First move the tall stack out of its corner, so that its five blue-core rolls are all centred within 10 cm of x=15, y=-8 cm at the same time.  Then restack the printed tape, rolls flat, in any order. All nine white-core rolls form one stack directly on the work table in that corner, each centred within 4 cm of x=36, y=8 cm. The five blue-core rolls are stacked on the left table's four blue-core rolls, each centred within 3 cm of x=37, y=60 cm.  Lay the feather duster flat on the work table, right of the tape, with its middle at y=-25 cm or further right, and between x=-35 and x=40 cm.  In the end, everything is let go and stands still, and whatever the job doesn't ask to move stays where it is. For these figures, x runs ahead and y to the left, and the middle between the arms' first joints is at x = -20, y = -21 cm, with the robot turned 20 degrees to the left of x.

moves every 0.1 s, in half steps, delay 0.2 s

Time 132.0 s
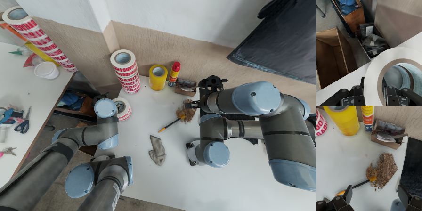C567 R554619301494594534599500516087 L433667301474594522566500576034

L500512500500500500521
L500508498500500500521
L500504498500500500521
L500502498500500500521
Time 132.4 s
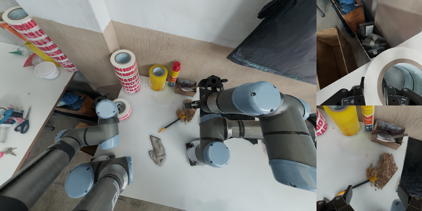C567 R554619301494594534599500516087 L433669301474594522566500576034

L500470500500500500520
L500438500
L505388519
L508348541
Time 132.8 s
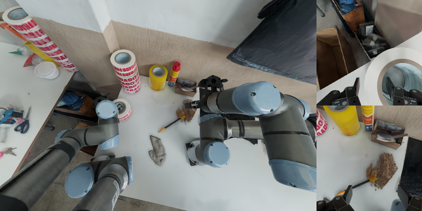C567 R554619301494594534599500516087 L433669301474594522566500576055

L512322571
L518306596
L522298614
L525296628
